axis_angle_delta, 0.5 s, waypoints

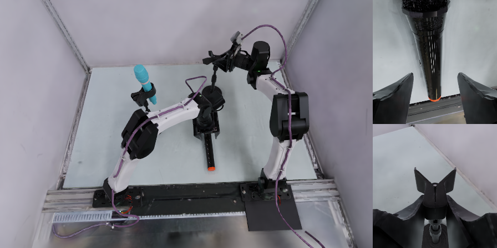R 526 -137 251, 53 85 -6, 85 -53 -1, 25. L 240 -88 72, 9 -20 -98, -1 -98 20, 57. Camera -181 15 937, 49 -1 -87, -4 -100 -1

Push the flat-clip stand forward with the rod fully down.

right position: 0.0 -0.1 -0.4; rotation: -0.16 0.83 -0.53 1.6; gripper: 0.0
left position: -1.4 2.6 -0.8; rotation: 0.80 0.59 0.07 7.1; gripper: 5.8
